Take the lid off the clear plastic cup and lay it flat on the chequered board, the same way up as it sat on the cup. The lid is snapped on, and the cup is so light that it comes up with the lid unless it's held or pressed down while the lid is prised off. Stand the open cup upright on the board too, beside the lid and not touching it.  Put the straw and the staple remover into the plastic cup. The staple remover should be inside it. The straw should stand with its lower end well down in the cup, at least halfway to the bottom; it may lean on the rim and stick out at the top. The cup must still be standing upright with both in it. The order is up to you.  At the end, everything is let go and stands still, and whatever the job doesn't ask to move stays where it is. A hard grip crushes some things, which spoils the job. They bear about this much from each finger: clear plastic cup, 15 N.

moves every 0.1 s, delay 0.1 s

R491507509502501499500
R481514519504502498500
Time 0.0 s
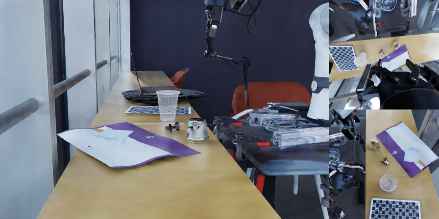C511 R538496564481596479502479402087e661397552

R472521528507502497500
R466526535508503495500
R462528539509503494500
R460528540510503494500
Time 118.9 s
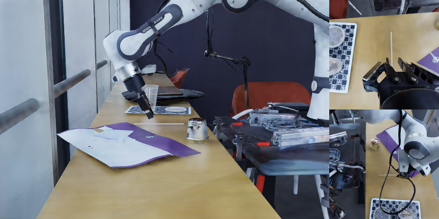C511 R485569588544590500500500400039e561457559

R492519499
R491511500
R490506500499499502460
R490505500499499502460
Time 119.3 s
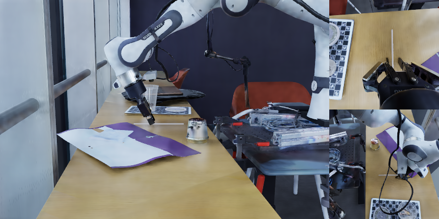C511 R486574588544590500500501400038e560460559

R490505499499499502464
R491506500499499502474
R492506500499500501485
R494506499499500501495
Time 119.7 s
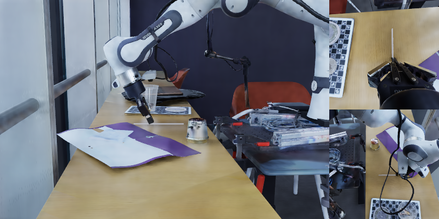C511 R485574588543590501500501400003e560460559

R497507499
R499507499
R499507499
R499507499
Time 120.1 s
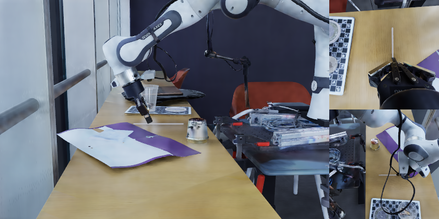C511 R484574588543590501500501400000e560461559

R500507499
R500507499
R500507499
R500496499
R500484499
R500467499
R501450499
R504453498
R507462498
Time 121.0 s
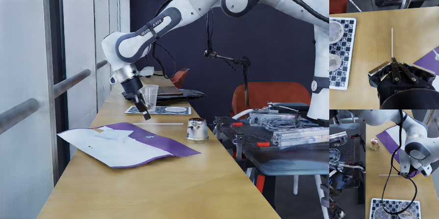C511 R482568589541591501500501400000e560460559

R510476498
R512488498
R513493498498500497500
R513493498498500497500
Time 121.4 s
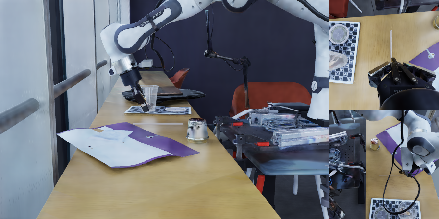C511 R481563589541591501500501400000e561456559

R511492498
R508492499
R506494499
R503497499
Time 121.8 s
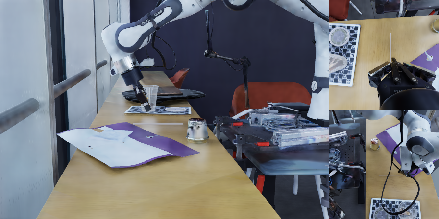C511 R483561588543590500500500400000e561455559

hold
R500502499
R499503499
R498502499
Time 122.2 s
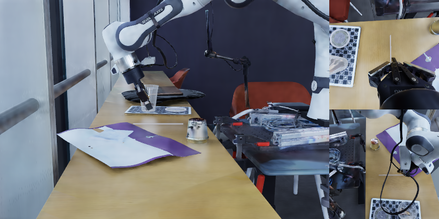C511 R484560588543590500500500400000e562453559

R497502500
R497501500
R497501501
R497501501
R497501501
R497501501
R497501501
R497501501
R497501501
R498502501
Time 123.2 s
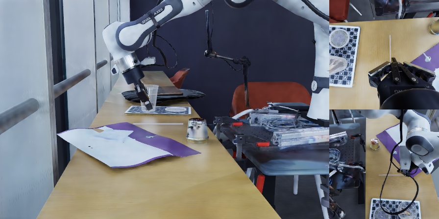C511 R484560588543590499500499400000e562453559

R498502501
R499503501
R499503500
R498514500500499500522
R497523500500500500522
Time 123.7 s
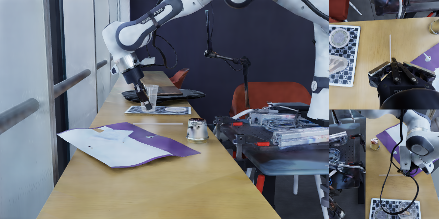C511 R484560588543590499500499400001e562454559

R497522500500500500519
R498524501501500500515
R497522501501500500506
R497519501500500501505
